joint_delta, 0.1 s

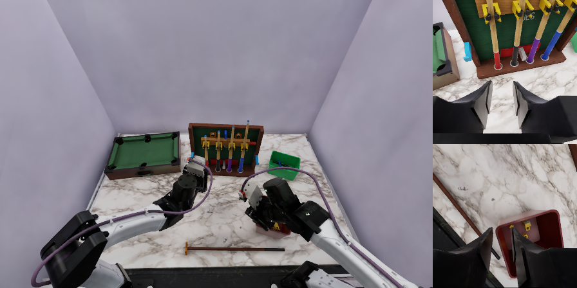R joints 33 55 48 -45 -9 -24, 198 -160 147, 42 46 -78, 84 -53 13, 31. L joints -45 88 45 30 -28 -6, 368 43 170, 94 -28 -20, -29 -96 -1, 31. Camera -96 -5 840, 68 -2 -73, -2 -100 1

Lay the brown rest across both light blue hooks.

R562534530460548525501 L530440457406560499501
